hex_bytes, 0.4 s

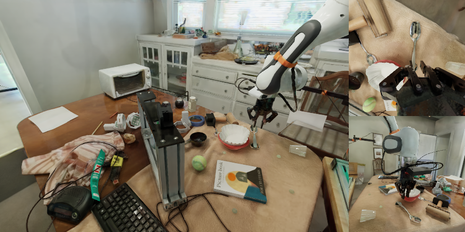R 417 479 711, 0 100 0, 94 0 -33, 29. Camera 573, -1 51 86, 100 1 0

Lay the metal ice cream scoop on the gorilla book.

7EE820974804800812AB8
